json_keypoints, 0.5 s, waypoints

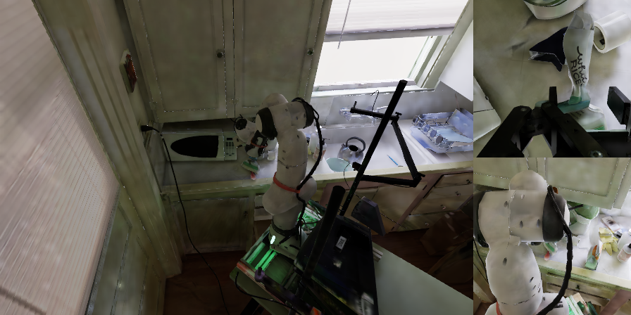R 431 -324 131, 7 -47 -88, -99 -15 0, 58. Camera -270 655 1197, 48 -55 -69, -76 -65 0
{"arm": {"points": [422.5, -268.5, 236.7, 469.1, -318.4, 130.7, 392.5, -330.3, 130.9]}}

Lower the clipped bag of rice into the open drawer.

{"arm": {"points": [424.5, -294.1, 223.0, 471.2, -344.0, 116.9, 394.2, -356.0, 117.3]}}
